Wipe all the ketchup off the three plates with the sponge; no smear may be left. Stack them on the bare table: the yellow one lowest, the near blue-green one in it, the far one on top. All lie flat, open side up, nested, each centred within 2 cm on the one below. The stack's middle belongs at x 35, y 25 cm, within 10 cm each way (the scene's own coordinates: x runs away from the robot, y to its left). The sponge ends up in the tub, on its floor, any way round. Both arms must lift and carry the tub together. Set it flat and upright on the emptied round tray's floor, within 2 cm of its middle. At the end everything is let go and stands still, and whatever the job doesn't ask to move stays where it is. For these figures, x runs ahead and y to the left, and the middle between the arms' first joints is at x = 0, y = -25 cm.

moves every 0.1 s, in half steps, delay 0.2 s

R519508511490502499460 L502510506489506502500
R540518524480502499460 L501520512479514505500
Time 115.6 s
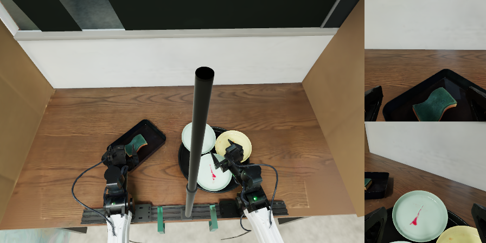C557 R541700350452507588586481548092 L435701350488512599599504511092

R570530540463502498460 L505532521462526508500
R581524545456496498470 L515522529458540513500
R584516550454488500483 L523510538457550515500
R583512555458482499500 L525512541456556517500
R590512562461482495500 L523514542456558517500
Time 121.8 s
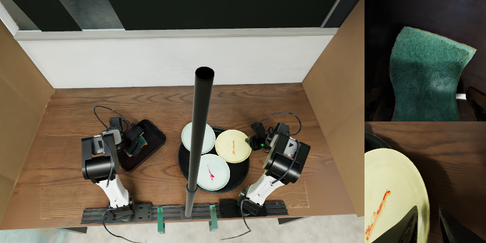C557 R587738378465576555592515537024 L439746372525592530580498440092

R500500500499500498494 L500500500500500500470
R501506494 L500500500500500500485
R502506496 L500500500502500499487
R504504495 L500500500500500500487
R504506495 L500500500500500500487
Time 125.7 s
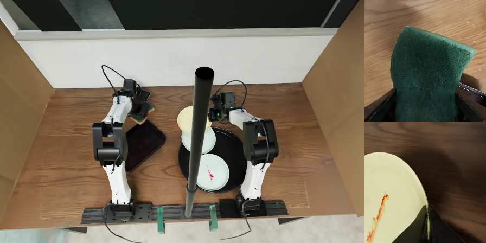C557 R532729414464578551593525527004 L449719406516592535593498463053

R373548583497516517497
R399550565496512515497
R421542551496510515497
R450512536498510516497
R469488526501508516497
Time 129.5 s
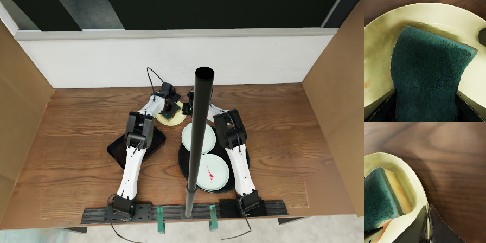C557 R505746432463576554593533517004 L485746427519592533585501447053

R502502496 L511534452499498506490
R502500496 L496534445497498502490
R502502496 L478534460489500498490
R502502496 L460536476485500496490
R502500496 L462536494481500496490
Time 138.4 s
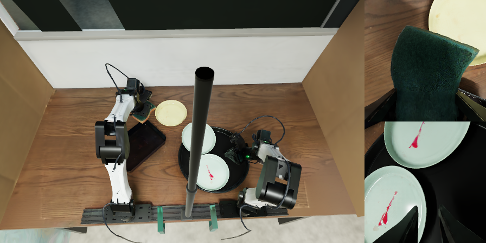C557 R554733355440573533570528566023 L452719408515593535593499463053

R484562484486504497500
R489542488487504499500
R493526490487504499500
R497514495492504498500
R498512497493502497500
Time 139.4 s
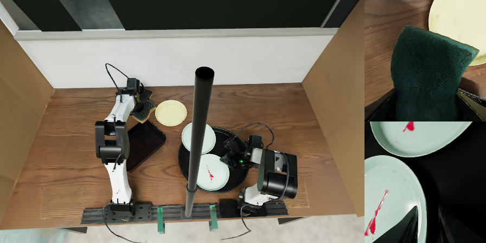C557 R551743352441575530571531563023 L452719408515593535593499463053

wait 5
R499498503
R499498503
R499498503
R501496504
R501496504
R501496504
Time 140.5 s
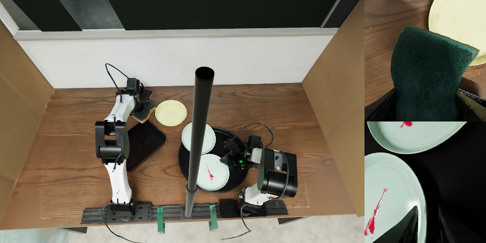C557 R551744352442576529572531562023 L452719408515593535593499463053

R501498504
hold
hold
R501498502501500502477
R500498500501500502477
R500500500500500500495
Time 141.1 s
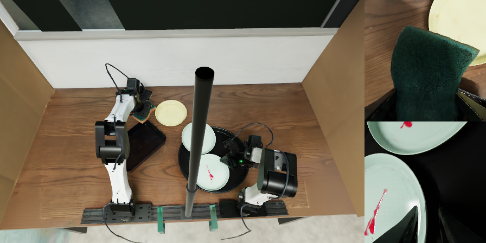C557 R551743352442576529572531563005 L452719408515593535593499463053

hold
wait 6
R501482504
R503466508
R504438514504508499498
R505418518509516499498
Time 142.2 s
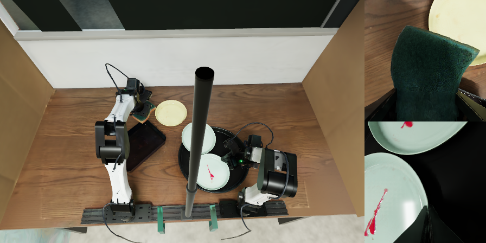C557 R551742351441576526571534561003 L452719408515593535593499463053

R486410548509528499498
R465414574506536501498
R444444603499536503498
R436472620495538503498
R433498627488538503498
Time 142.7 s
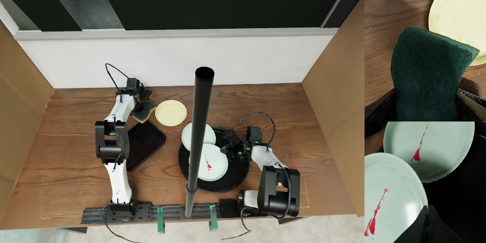C557 R545726363445574539577527557003 L452719408515593535593499463053

R435508626487538502498
R436504630490538499498
R434498636494536499498
R432496639497534499498
R433496641500534500498
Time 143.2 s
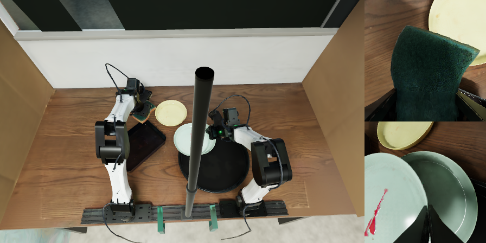C557 R528727389451576543585530543003 L452719408515593535593499463053

R432496639502532499498
R432496639502530499498
R436508630502528499498
R438520626502526499498
R457532594499520498498
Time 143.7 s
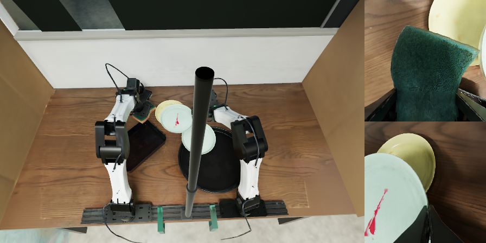C557 R511727418457575550590531530003 L452719408515593535593499463053

R471540568501514497498
R491526537501510497498
R500508522502508499498
R501496512503506498498
R501490512504504499498
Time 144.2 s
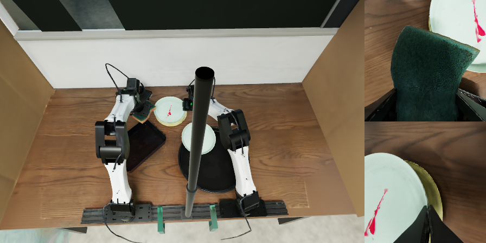C557 R505735430461577551592531524003 L452719408515593535593499463053

R501492509
R501494509
R500494507
R500496507
R498498504
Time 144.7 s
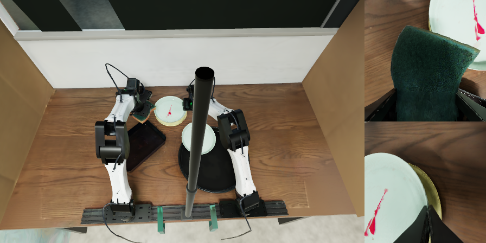C557 R505734431462576552592531523003 L452719408515593535593499463053

hold
hold
hold
hold
hold
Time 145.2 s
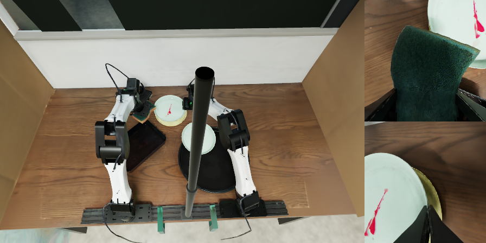C557 R505733432462576553593530523003 L452719408515593535593499463053

R506518501 L521510513500504500490
R511536502 L543520524499508503490
R513544498 L578540549499512506490
R515554490492498498498 L612558569497516507490
R516556484491498497498 L626576577496516508490
R515556483492498498498 L622578574496516508490
R514546481492498498498 L591576557496510508490
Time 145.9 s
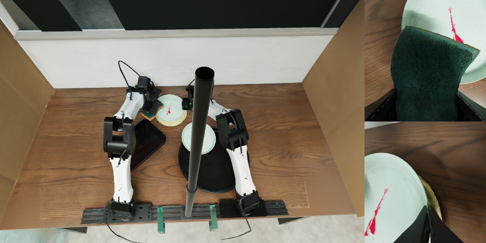C557 R504737434461574555592531524003 L468725417517592534589501454053

R514538481491498497498 L566574545498506508490
R512530482492498498498 L532574527497502507490
R513526484493498497498 L514578517497500507490
R513526484493498497498 L503582512
R513526484493498497498 L501588504
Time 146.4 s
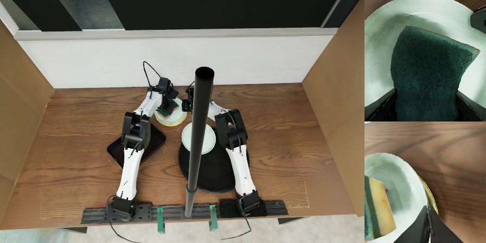C557 R504739434461574555592531524003 L482737425517593532585503448053

R511520488494498499498 L493580497489498502490
R511518488 L487570495484498501490
R509512492 L501554494486498504490
R507510493 L520548491487500506490
R506506494 L528546477493500507490
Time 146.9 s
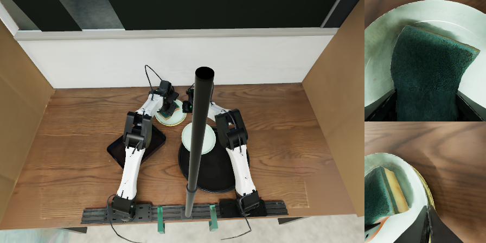C557 R505741432460575553592532524003 L482742427517593534585503448053

R502504496 L533546463497500509490
R502504496 L524546453496500505490
R502504496 L510544447494500502490
R503504498 L488546465487500499490
R502504496 L470546484483500497490
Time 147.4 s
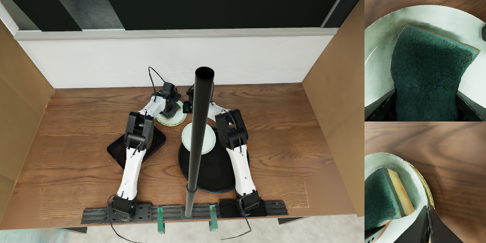C557 R505742432460575553592532524003 L485742425515591539586508449053

R502504496 L472546502481502496490
R503502498 L473544518480502499490
R503504498 L491546516483500504490
L510544508490500507490
L522546483494502509490
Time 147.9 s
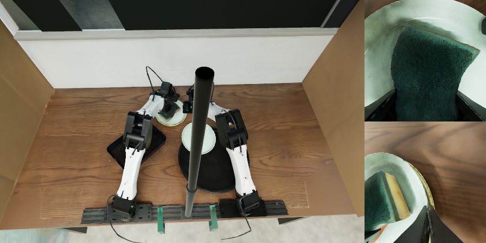C557 R505742432460575553592532524003 L483742426517593533586503449053

L525544466497500509490
L517546457497500507490
L505544451494500502490
L485546467487500499490
L468546485484500498490
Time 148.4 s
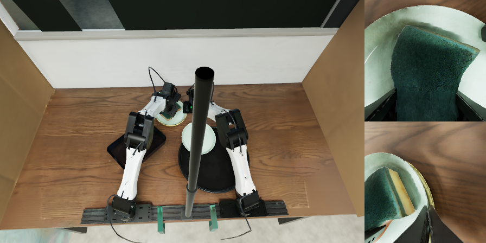C557 R505742432460575553592532524003 L485742425515591539586508449053

L485546488483502500490
L497544492482502502490
R502500499 L498508497486502504490
R500498500 L499472498491502504490
R500496500 L485430496494502502490
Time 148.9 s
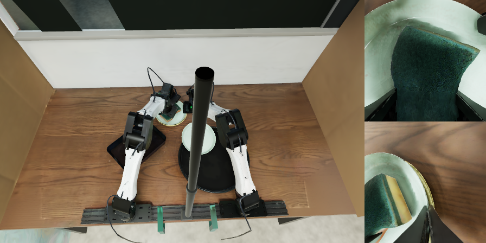C557 R505742432460575553592532524003 L484742423516593534586504449053

R501492502 L472394502
R501494502 L463384503
R501494502 L456372510512500497490
R499494503 L472396516514502496490
R501494502 L488430515512504497490
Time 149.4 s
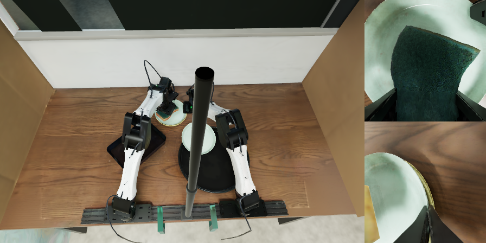C557 R505742432460575553592532524003 L479729420513596526586502449053

R501492502 L501466509506504498490
R499494503 L502482503
R499494503 L501482504
R501494504 L503482508
R499494503 L502488506
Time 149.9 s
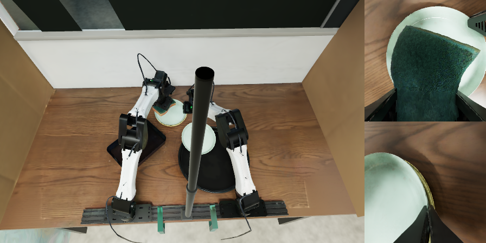C557 R505742432460575552592531524003 L477722421514594530586504449053

R499494503 L501494502
R499494503
R499494503 L499504498
R499494503 L497504499
R499494503 L497504499
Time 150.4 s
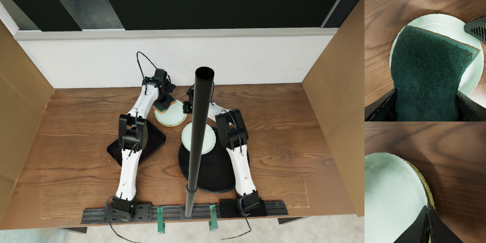C557 R505742431461576552592531524003 L477720422515594531585504448053

R499494503 L497504499
R499494503
R499494503
R499494503
R499494503
R499496503
R499496503
hold
R499496503
R499496503
R499496503
R499496503
R499496503
R499484506503500501514 L481502489501496497490
R497470507506500501512 L461500481501494497490
R501456512509500503508 L428496461499488496490
R501442516512500507500 L408474456506484494490
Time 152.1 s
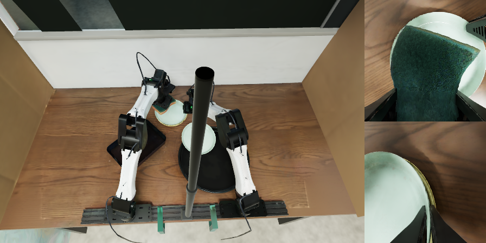C557 R506742431462577552592530523014 L475723420514595529586502449053

R497418517516500509500 L402460450509484492490
R491394518519498511500 L403462449509484492490
R485376517523498513500 L426474458507490493490
R484374516524496515500 L447484464504494495490
R504392492522496514500 L478490478
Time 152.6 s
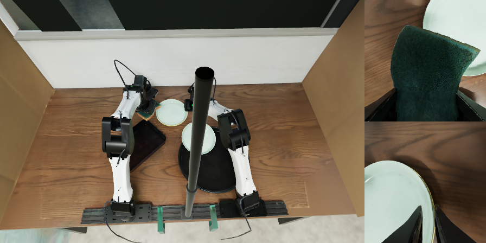C557 R507733433462574556593529524014 L453720411514593533592500462053

R525412469519494514500 L497490488
R560450431511490512500 L507486496506502498490
R580482408505488511500 L507486496506502498490
R589500392503484512500 L505484497
R586502387506480513500 L505484497
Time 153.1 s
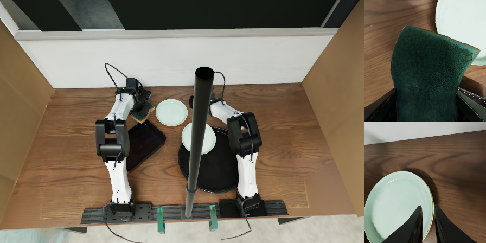C557 R518722425461568562592530526014 L450721409514593533593499463053

R580498386508476516500 L504486499
R576494387511474517500 L504492499
R571500390513474515500
R565508392512474514500 L503504498
R543510413512476514500
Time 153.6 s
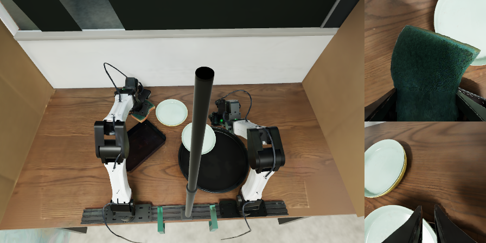C557 R543727401456566561590533529014 L450719408515592535593499463053

R526504434512476514500
R497492463512478511500
R483482482512482511500
R476478492511486509500
R479480495509488511500
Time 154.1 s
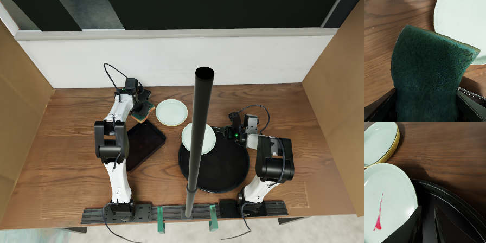C557 R553731389451564559587534535014 L450719408515593535593499463053

R479482495507490510500
R482484495507492510500
R485486496506494508500
R491492497502496506500
R493496497
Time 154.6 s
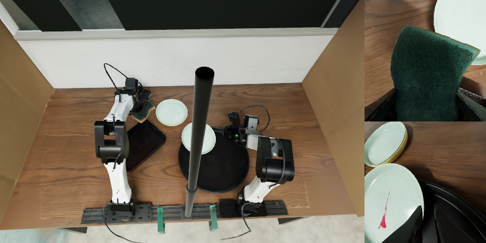C557 R551729389447560560585535540014 L450719408515593535593499463053

hold
hold
hold
hold
R487518506499502498509
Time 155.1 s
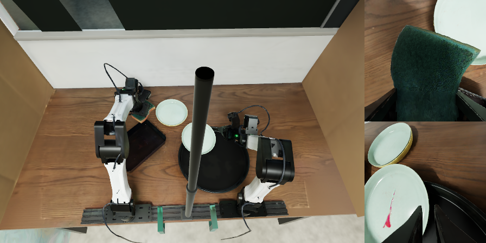C557 R550728388445559559584536541014 L450719408515593535593499463053

R475536510501502497509
R470558508497502495505
R469584501488504496500
R478584500486506497500
R481578501489506498500
R490558499489506498500
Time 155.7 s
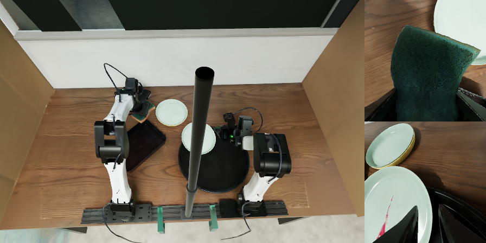C557 R545734391445557561583534544023 L450719408515593535593499463053

R497542495489504498500
R502528496491504497500
R501524497493504497500
R501524497493504497500
R501524497493502497500
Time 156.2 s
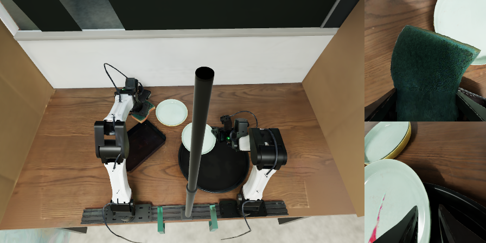C557 R543739392445557561584535542023 L450719408515593535593499463053

R501520497495502496500
R499510498
hold
hold
hold
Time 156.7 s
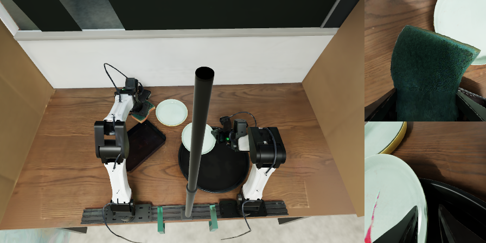C557 R543741391447560560585535540023 L450719408515593535593499463053

hold
R500502500498500501477
R500500500498500501477
R500500500500500500495
hold
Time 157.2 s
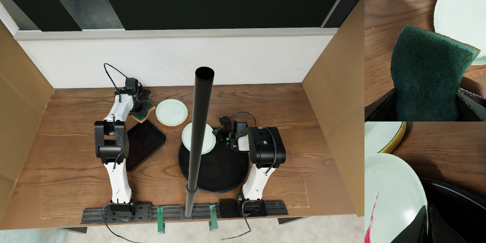C557 R543741391447560560585535540003 L450719408515593535593499463053

hold
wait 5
R502472499491502494498
R502444499481504486498
R479412533484508480498
R458388577493512476498
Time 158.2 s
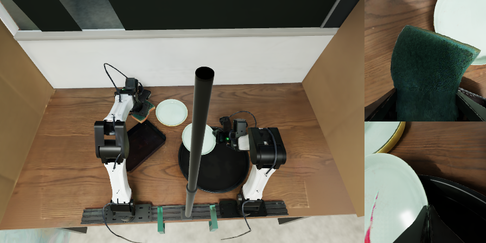C557 R543741387449568552586538534003 L450719408515593535593499463053

R428400623508514483498
R412426646514520493498
R404472644509522499498
R404504630500522500498
R404504627501520502498
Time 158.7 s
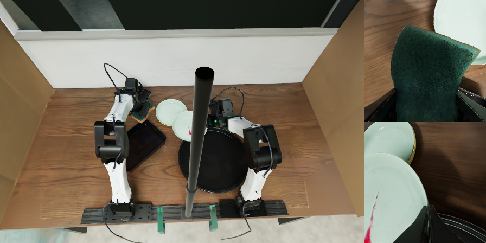C557 R527729407458575551590529531003 L450719408515593535593499463053

R403490632505518504498
R421482611508516504498
R438480590508514504498
R467478556505510504498
R487474538508508504498
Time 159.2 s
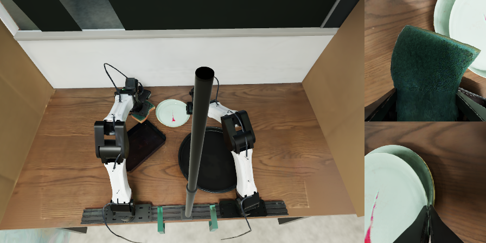C557 R507735427463577551593528525003 L450719408515593535593499463053

R497472524508506504498
R496472522508506504498
R495472521508504504498
R495470521506504506498
R494474516505502504498
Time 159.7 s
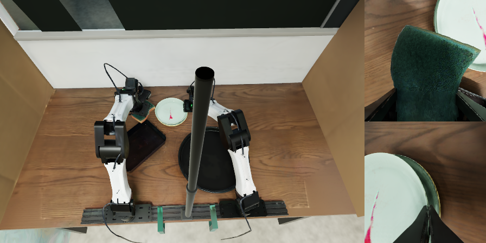C557 R506735430464577552593528523003 L450719408515593535593499463053

R498484511
R499496503
hold
hold
R500516500 L521508513498504501490
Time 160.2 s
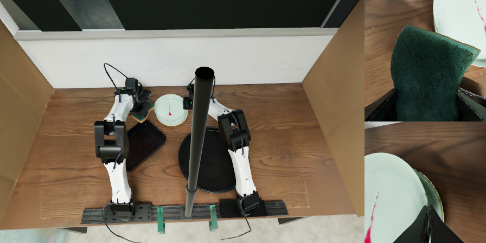C557 R506732432463575555593529523003 L450719408515593535593499463053

R501532502498500501498 L544518523499506503490
R500538500 L583534548498512504490
R502542496 L612554567496514508490
R504540492 L626576572491514508490
R505542489 L621584566488512511490
R507540486493500500498 L591582557492508510490
R508538483492500498498 L565578546496504508490
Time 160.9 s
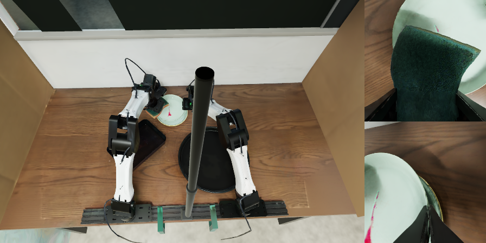C557 R505736434462573557593530523003 L473725420517593532587501450053

R508532483492500498498 L529582526494498506490
R508528483494498499498 L509586513494496506490
R509528484494498499498 L498592508496494505490
R508528483493498497498 L494600499492494506490
R504522485494498499498 L487596492485496503490
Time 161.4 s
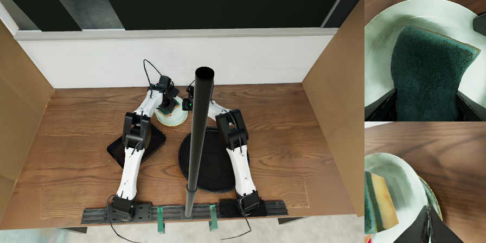C557 R505738434462574556593530523003 L482734427517592535585504447053

R502516489 L482580495482496502490
R502512492 L498562494486496504490
R501506497 L517548493487496506490
R501504497 L526546478490496507490
R501504497 L531546464496496508490
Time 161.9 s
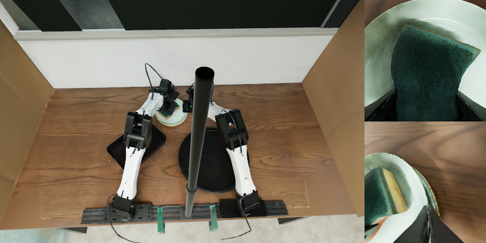C557 R505740432462575555593531522003 L482740427516593532585503447053

R501504497 L521548457496498505490
R501504497 L509548448494498502490
R501504497 L486548468487498499490
R501504497 L467548486483498497490
R502504499 L469546504481498496490
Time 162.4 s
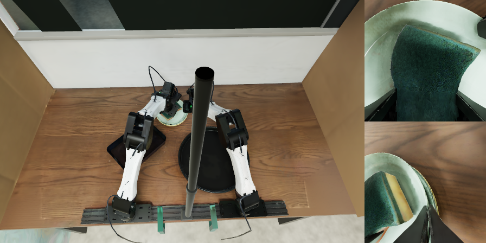C557 R505740432462575555593531522003 L485740425515591538585508448053

R502502499 L472544519479498497490
R502502499 L491548518485498503490
L513548508489500505490
L524548482491500508490
L528546467496498508490
